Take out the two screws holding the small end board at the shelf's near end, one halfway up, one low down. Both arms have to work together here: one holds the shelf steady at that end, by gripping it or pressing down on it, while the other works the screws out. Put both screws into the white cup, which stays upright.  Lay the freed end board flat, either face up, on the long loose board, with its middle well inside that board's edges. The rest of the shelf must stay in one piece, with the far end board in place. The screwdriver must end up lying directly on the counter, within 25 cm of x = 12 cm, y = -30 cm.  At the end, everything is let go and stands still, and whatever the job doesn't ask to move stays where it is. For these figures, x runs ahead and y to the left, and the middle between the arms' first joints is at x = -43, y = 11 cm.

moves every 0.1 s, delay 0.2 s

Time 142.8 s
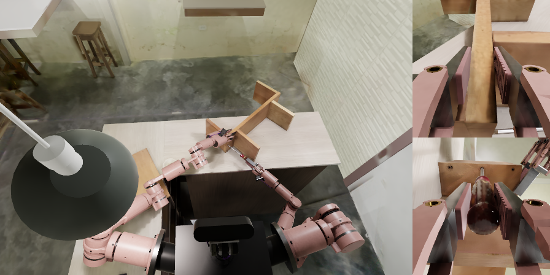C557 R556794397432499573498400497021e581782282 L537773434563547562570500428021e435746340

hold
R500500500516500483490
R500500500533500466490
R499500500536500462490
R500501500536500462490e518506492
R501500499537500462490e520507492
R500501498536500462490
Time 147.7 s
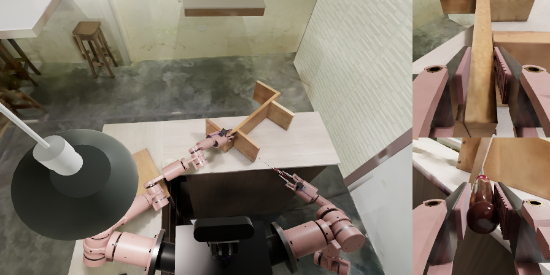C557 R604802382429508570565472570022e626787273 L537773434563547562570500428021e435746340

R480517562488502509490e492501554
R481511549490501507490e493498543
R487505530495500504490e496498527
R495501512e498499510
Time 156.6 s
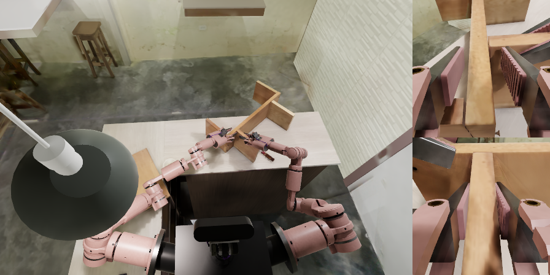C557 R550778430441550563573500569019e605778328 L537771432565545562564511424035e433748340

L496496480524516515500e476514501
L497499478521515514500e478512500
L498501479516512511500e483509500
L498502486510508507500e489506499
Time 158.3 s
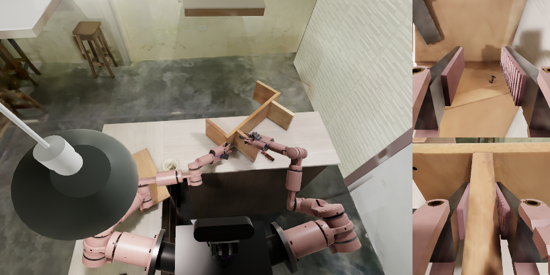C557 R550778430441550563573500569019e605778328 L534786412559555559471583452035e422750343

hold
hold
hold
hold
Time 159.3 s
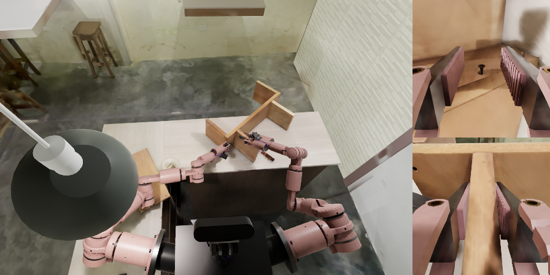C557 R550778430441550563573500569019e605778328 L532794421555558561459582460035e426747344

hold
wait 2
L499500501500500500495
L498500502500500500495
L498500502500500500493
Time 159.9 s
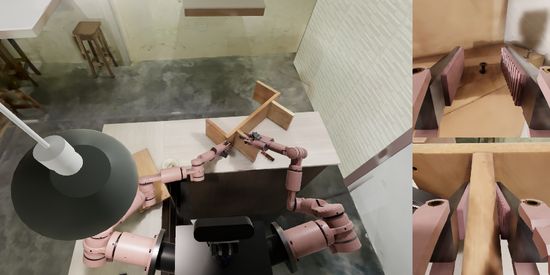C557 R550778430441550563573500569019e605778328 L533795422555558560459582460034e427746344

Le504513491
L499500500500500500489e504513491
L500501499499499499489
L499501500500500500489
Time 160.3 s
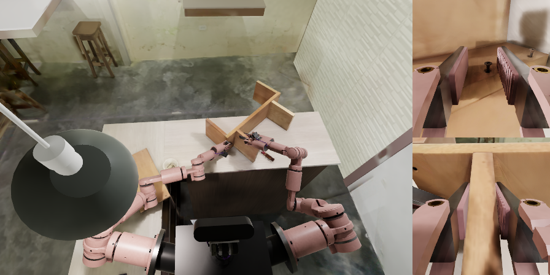C557 R550778430441550563573500568019e605778328 L533794423556557560458582461026e428748343

L499501501500500500494
L500500501
hold
hold
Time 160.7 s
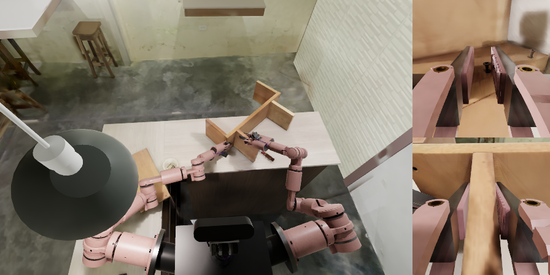C557 R550778430441550563573500568019e605778328 L533794423556557560459582461016e428749342

hold
L500500500500500500495
L500500500500500500495
L500500500500500500492
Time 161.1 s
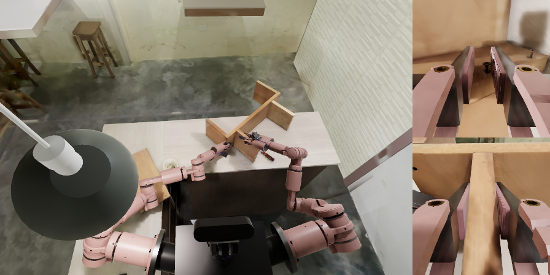C557 R550778430441550563573500568019e605778328 L533794423556557560459582460015e428749342

L500500500500500500493
L500500500500500500494
L500500500500500500495
L500500500500500500495
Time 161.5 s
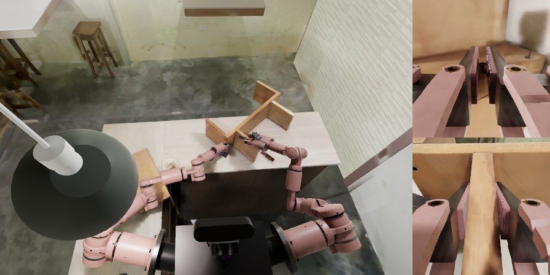C557 R550778430441550563573500568019e605778328 L533794422555557560459582460006e428749342

L500500500500500500495
L500500500500500500505
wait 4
L512500488e508502496
L533499465e524505487
L537496460e527504484
L521497477e515502491
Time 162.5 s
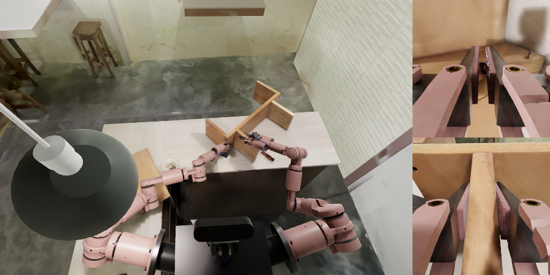C557 R550778430440550563573500568019e605778328 L535794420554558561459582459006e430749341

L505499494
hold
hold
hold
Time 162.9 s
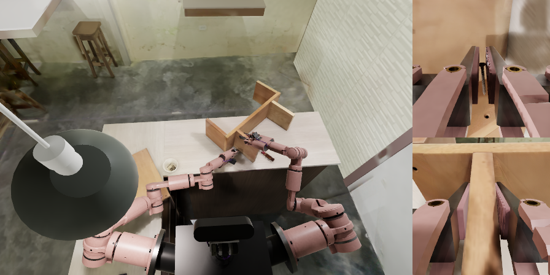C557 R550778430440550563573500568019e605778328 L544793411555557561459582460006e436750338

L497501501e499500500
L487503505498497501500e495502501
L472507508495494503500e490504502
L459509509492493503500e483507503
L447511509490492504500e477510504
L437513506489491505500e473511503
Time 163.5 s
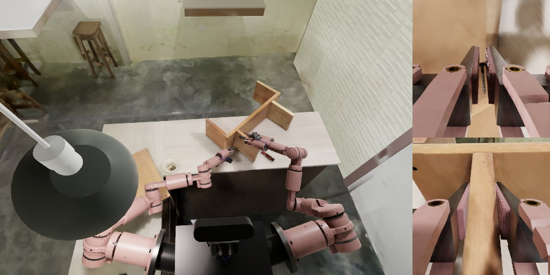C557 R550778430440550563573500568019e605778328 L535795414550562561459579454006e433752338

L431512501488492505500e470511502
L427511495487493506500e467511501
L425508489487495506500e467510500
L425503483488498506500e465509499
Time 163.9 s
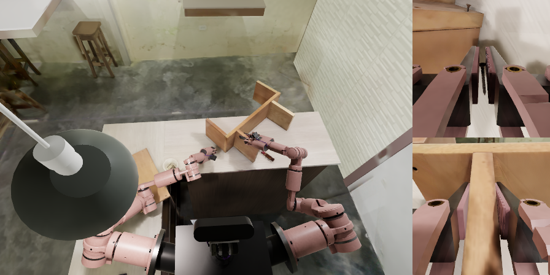C557 R550778430440550563573500568019e605778328 L507800415537575554460566436006e421756339

L426500478489499506500e466508498
L430497476490501506500e468506497
L435494474491503506500e470504496
L440492474493504506500e473503496
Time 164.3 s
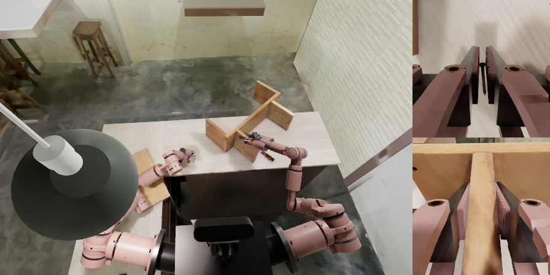C557 R550778430440550563573500568019e605778328 L475802406528587540456549425006e407760338

L448492476495504506500e476503495
L458492480497504505500e480502496
L470494485498503503500e485501496
L482497491499502502500e491501497
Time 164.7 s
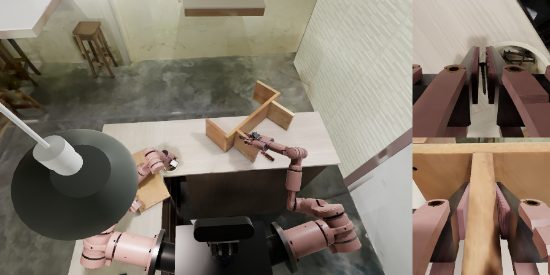C557 R550778430440550563573500568019e605778328 L451799395522593530448537423006e396761337

L493499497e497500499
hold
hold
hold
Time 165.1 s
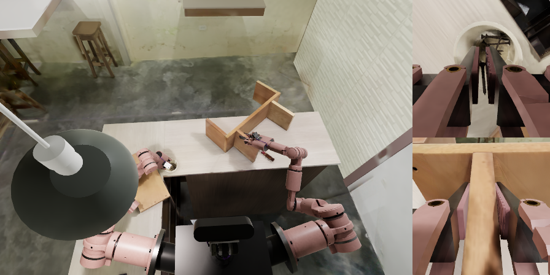C557 R550778430440550563573500568019e605778328 L444797391520594528445534424006e393762335

hold
L503512503e499505496
L506536507e498513488
L505542506e498515486
L502522500e499508492
L500505499
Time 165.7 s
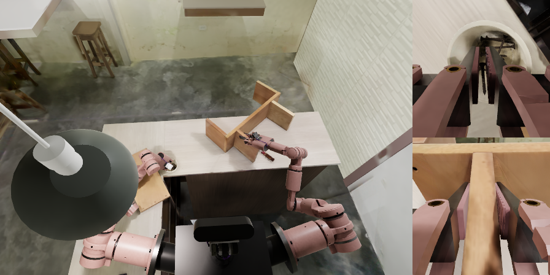C557 R550778430440550563573500568019e605778328 L446806393520594528445534424006e392764333

hold
hold
hold
L500500500500500500514
L500500500500500500513
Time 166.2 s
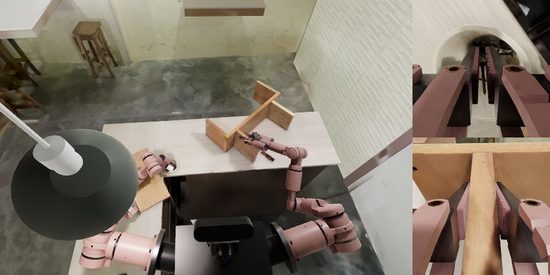C557 R550778430440550563573500568019e605778328 L446810393520594527445534424006e392766331

L500500500500500500510
hold
hold
hold
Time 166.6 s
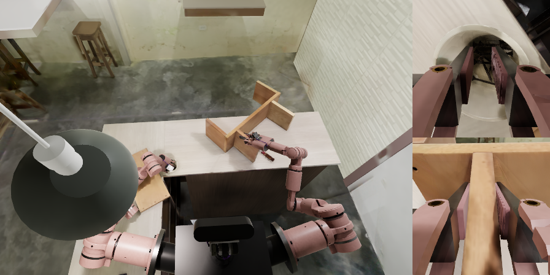C557 R550778430440550563573500568019e605778328 L446810393520594527445534424017e392766331

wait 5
L499490497e500497503
L495468492e500490509
L491454488e500485514
L492462491e500487511
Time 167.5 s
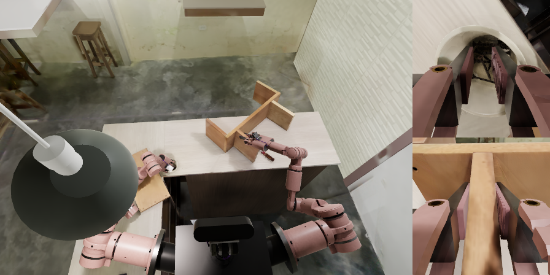C557 R550778430440550563573500568019e605778328 L445807392520594527444533424017e392765332

L497483497e500494505
L500496500
hold
hold
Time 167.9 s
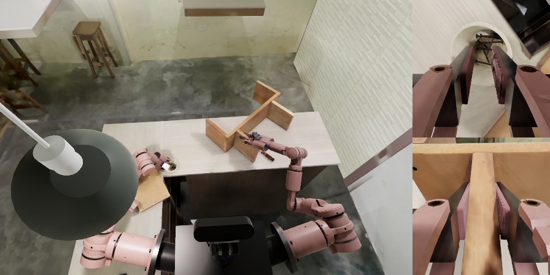C557 R550778430440550563573500568019e605778328 L443795389520594528444534424017e392761336

hold
L503501502500499499500e501500500
L510503507501498498500e503500501
L520506514502497497500e507500502
L530509520503495497500e512499503
L539510524505494496500e515499504
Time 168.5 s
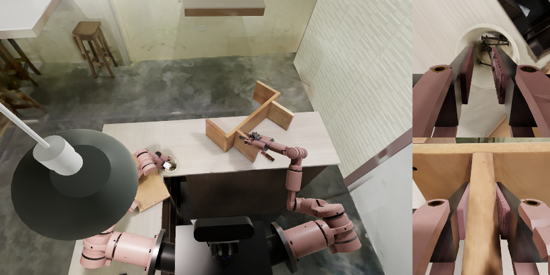C557 R550778430440550563573500568019e605778328 L446796391521593529447536423017e393761336

L546511527506495495500e517499504
L550513529508495495500e519498504
L554512530510496495500e521498503
L558511527511499494500e523497503
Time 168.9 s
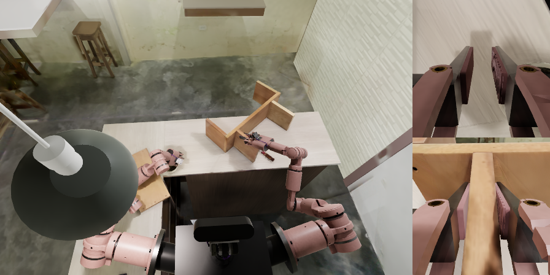C557 R550778430440550563573500568019e605778328 L463800403525589539457546422017e399761338

L561508523512501494500e523497503
L563506518512503495500e525495502
L564503512512506495500e525495502
L563502506512508495500e522496500
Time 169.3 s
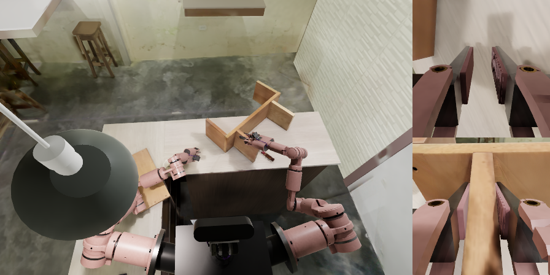C557 R550778430440550563573500568019e605778328 L489804415532578554464562431017e408759339

L560501499511510495500e520496500
L555501492510510496500e518496499
L547502489508510497500e516496499
L539502488506510497500e512497499
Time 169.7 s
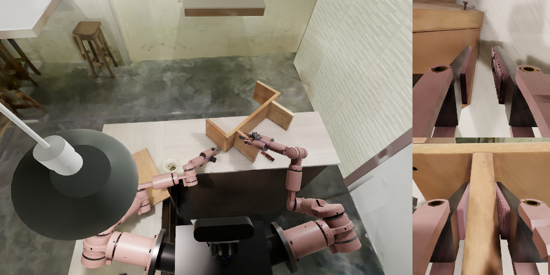C557 R550778430440550563573500568019e605778328 L515805417544565562462576447017e418757339

L527501490505507498500e509498499
L516501493503504500500e506498499
L506501497e503499500
hold
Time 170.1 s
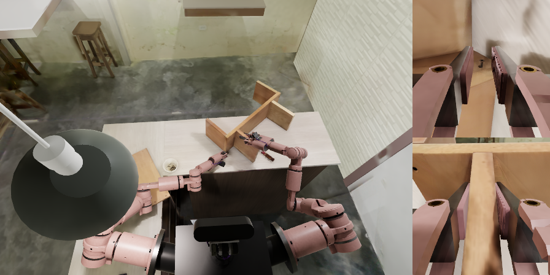C557 R550778430440550563573500568019e605778328 L530805413554558561459581459017e423756339

hold
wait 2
L501501503e502499500
L503505512e507496500
L505510519e513494500
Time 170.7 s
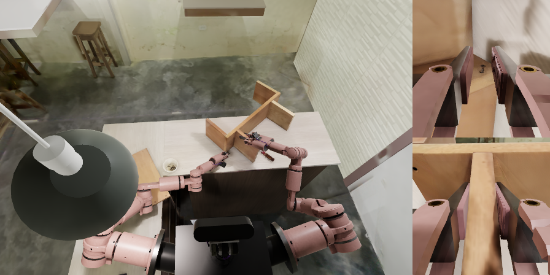C557 R550778430440550563573500568019e605778328 L531806413554558561458581460017e424756339

L505511522e516492499
L504510519e515492499
L502507511e510495499
L501503504e504498500
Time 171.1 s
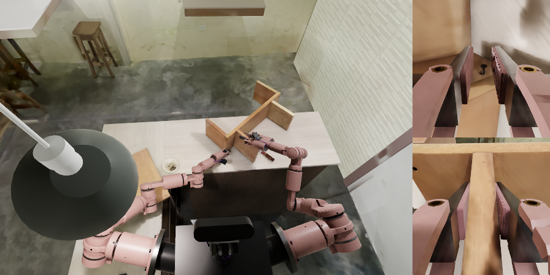C557 R550778430440550563573500568019e605778328 L532810420554558561458581460017e429754339

hold
hold
hold
hold
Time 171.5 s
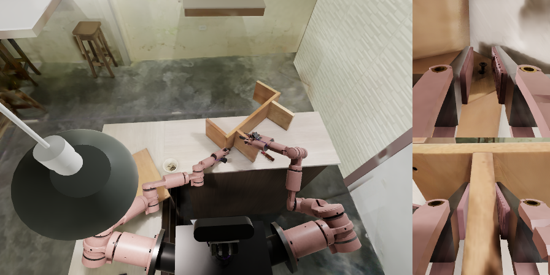C557 R550778430440550563573500568019e605778328 L533811422554558561458581460017e431752339

L499500501
L498499501
L498499501
L499500502e502509492
L499500502500500500496e503509492
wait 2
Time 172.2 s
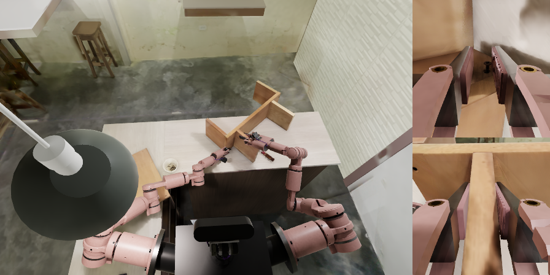C557 R550778430441550563573500568019e605778328 L533810423555557561458582461017e431754338

hold
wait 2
L500500500500500500495
L500500500500500500495
L500500500500500500493
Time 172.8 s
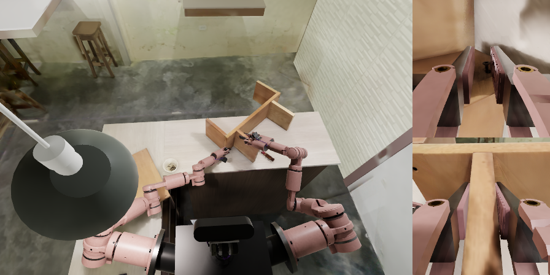C557 R550778430441550563573500568019e605778328 L533810423555557561458582461014e432754337

L500500500500500500494
L500500500500500500495
L500500500500500500495
L500500500500500500495
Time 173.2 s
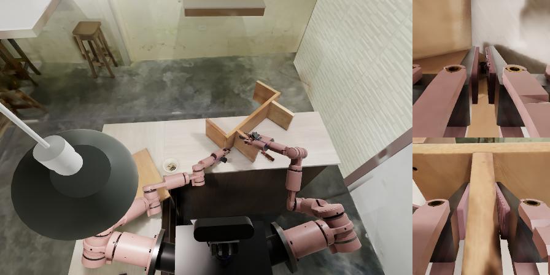C557 R550778430441550563573500568019e605778328 L533811422555558561458582460006e432754337

L500500500500500500495
L500500500500500500505
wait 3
L512501487e507502495
L533499464e522506484
L539495460e525505482
L521497478e513502491
L505499495
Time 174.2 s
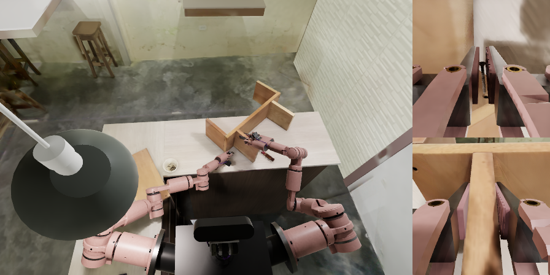C557 R550778430440550563573500568019e605778328 L541810415554557561458582460006e436755334

hold
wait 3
L497500501499499500500e498501501
L488500506498497500500e495502502
L477500511497494501500e490504503
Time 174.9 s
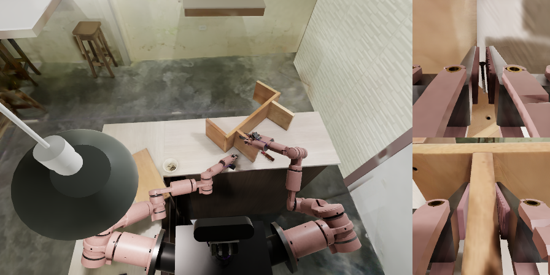C557 R550778430440550563573500568019e605778328 L544809411555557561459582460006e439756332

L466501515495492502500e486504504
L457501516493490502500e482505505
L447501515492489503500e478506506
L441502511491489504500e475507506
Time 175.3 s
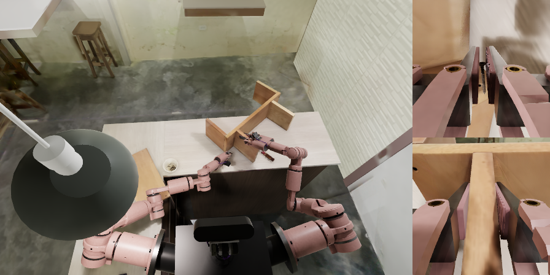C557 R550778430440550563573500568019e605778328 L532809416547562562461578451006e434757334

L437501506489490504500e473506506
L435498499488492504500e470506506
L435495492488494504500e469505505
L435492486488497504500e468504504
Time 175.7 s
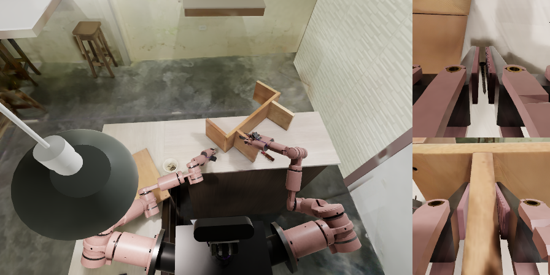C557 R550778430440550563573500568019e605778328 L506810419534574558466567434006e424759336

L437489480488499504500e468503503
L440486476489501504500e470502502
L443483473491504505500e471501501
L447482473493506505500e472499501
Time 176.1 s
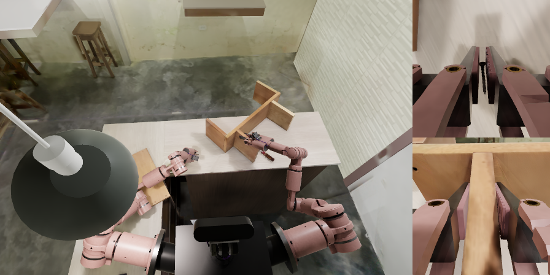C557 R550778430440550563573500568019e605778328 L479806411527586544464551422006e411761337

L450481472494507505500e473499500
L455482474496507505500e477499499
L461484477497506504500e480499498
L468488481498506504500e483499498
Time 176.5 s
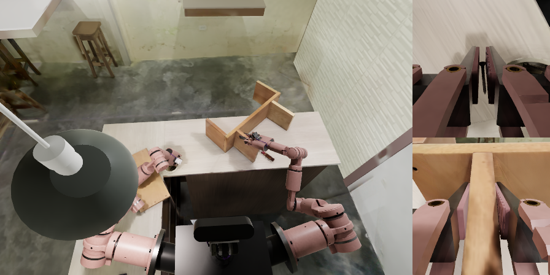C557 R550778430440550563573500568019e605778328 L456799398523592532453539421006e399761337

L477491486499505503500e488499499
L486494492e493500499
L495498497e497500499
hold
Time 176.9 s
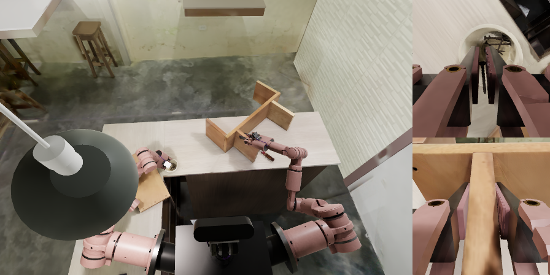C557 R550778430440550563573500568019e605778328 L445794391521594528445535424006e393760337

hold
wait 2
L502509503e500503497
L506531507e499511490
L508548509e498517484
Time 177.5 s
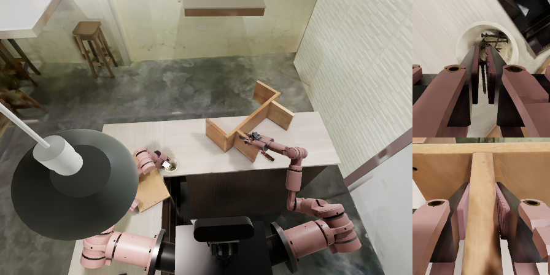C557 R550778430440550563573500568019e605778328 L444794391521594528445535424006e392761336

L505541505e498514487
L501518500e499506494
L500504499
hold
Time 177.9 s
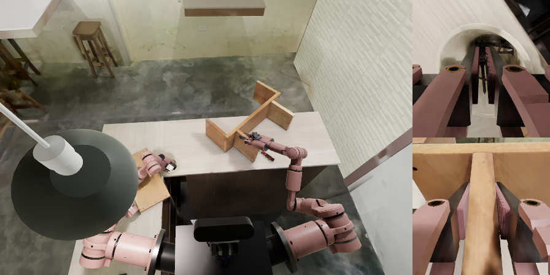C557 R550778430440550563573500568019e605778328 L446809393521594527445534423006e392766332

hold
hold
L500500500500500500514
L500500500500500501513
L500500500500500500509
